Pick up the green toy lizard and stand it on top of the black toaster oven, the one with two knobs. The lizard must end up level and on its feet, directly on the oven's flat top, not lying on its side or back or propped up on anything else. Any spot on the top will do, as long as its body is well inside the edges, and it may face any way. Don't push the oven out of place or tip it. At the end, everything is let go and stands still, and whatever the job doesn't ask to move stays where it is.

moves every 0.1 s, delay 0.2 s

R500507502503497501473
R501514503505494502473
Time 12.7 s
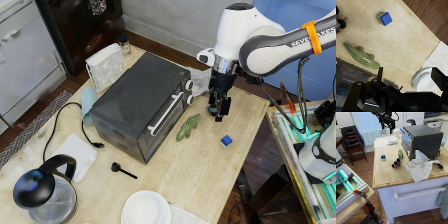C556 R538685371491595470512471405088e651577362

R501521505510489504476
R502526506514485505486
R503528505517482506500
R504528505517481507500
R503527505517480507500
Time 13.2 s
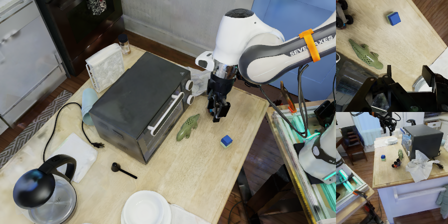C556 R538692373491598482526485405061e649577361

R503526506517480508500
R502526507517479508500
R502526507517479508500
R501525508517480507500
R500525509517480507500
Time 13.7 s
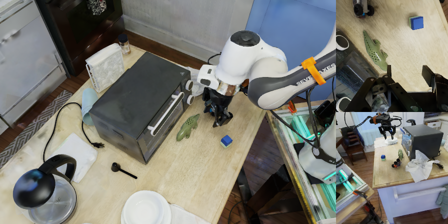C556 R537700375486599499547506412061e647577360

R498524510517480507500
R496524509517481507500
R495524509516481507500
R494523507515483507500
R497518504510488505500
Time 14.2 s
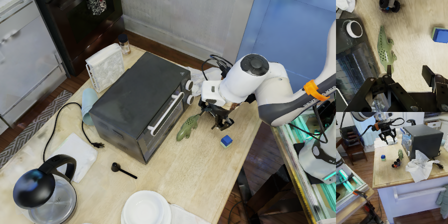C556 R535708379476596517567529432061e642577359

R497515503505492504500
R496512502502495503500
R494509503502497502500
R493508503502498502500
R492508503
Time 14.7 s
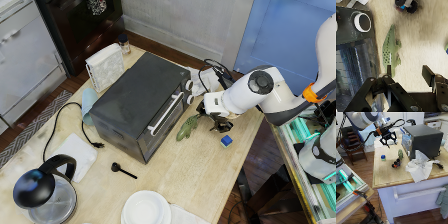C556 R534714381470593523574538444061e635577358

R492508503501499502500
R492509504501498502500
R494507503
R495504501
R497502500
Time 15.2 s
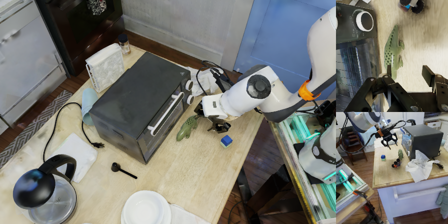C556 R532717382468592525575540447061e630578359

R497500499
hold
hold
hold
hold
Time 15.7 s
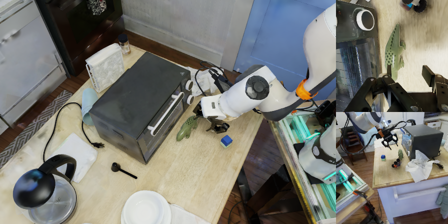C556 R531718382468591524575540447061e629579360

hold
hold
hold
hold
R493506507501501501500
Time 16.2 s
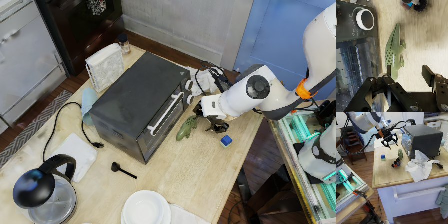C556 R531718382467591524574541447061e627579360

R485513514502501502500
R481518518502501502500
R479522519
R481521516
R484518512
R487515510
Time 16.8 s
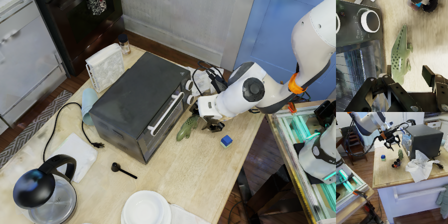C556 R527722387465590526573543447061e621581362

R489513508
R491512508
R492512507
R493513507
R493513506
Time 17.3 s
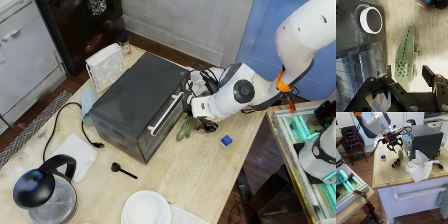C556 R523728389466590526573543447061e612585365

R493513506
R492513506
R493509505500500501460
R495505504500500501460
R496502503501500501460
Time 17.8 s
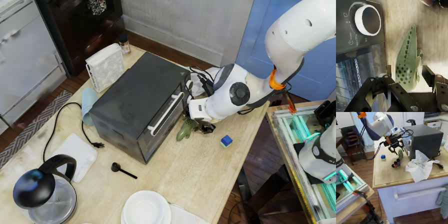C556 R522733391466590526573543447058e608587366

R497499503501500501460
R499499502501500500460
R499500502501500500460
R499500502501500500460
hold
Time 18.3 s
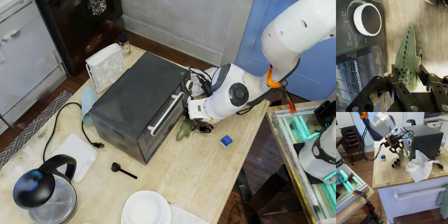C556 R521733391465590526573544447045e606588366

hold
hold
hold
R503492498
R506484496
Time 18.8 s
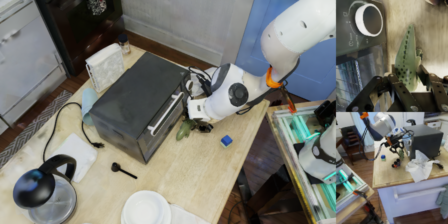C556 R521733391465590526573544447045e606588366

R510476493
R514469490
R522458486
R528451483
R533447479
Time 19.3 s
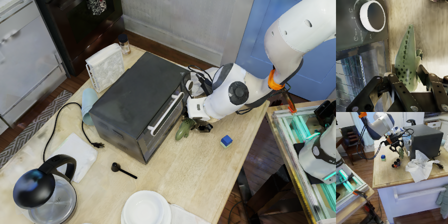C556 R520727388464590524572544446045e613585364

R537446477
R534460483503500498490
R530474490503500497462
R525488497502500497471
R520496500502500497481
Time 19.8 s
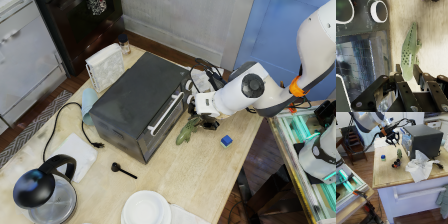C556 R525713382462589525572545447019e626579360

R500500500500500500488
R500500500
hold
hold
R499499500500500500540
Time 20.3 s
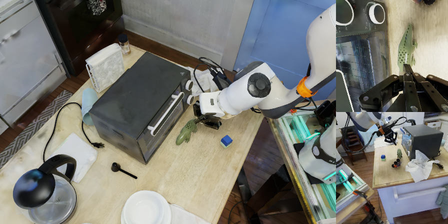C556 R527712382462589525572545447000e631578359

R499499500500500500539
R499499501500500500537
R499499501500500500527
R499499501500500500518
R499499500500500500509
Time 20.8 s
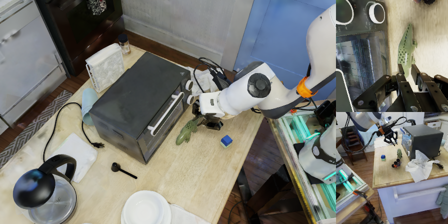C556 R526712382462589525572545447035e631578359

R500500500
hold
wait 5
R497512502500500499526
R494523504499500499526
R491534506498500496523
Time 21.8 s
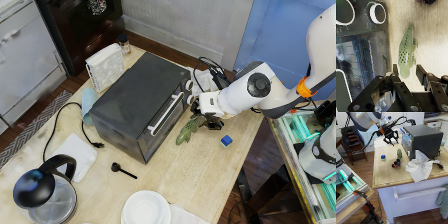C556 R526712382462589525572545447042e629579360

R487542507497500494514
R485538506497500495500
R485532504497500496500
R487525502497499497500
R489519502497499497500
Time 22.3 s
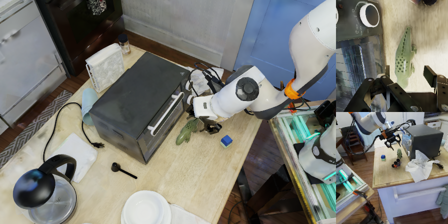C556 R525723384469592524573540445066e619582362

R490516502498499498500
R491515502
R491516502
R492516502
R493513502
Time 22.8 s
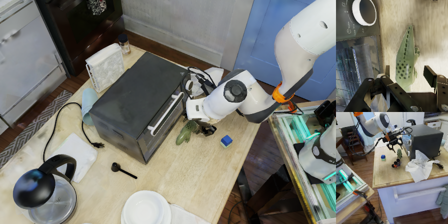C556 R522729385472593523575536444066e612585363

R494512503
R494511503
R494511502
R494511501
R494511500
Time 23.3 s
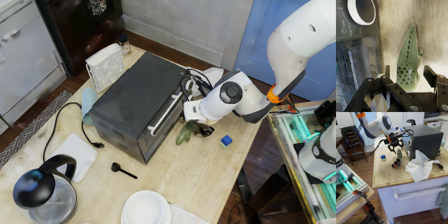C556 R521732386472593522575536444066e608587364

R495509500
R495507500
R496505499499499501460
R497504499499499501460
R498503499499499501460
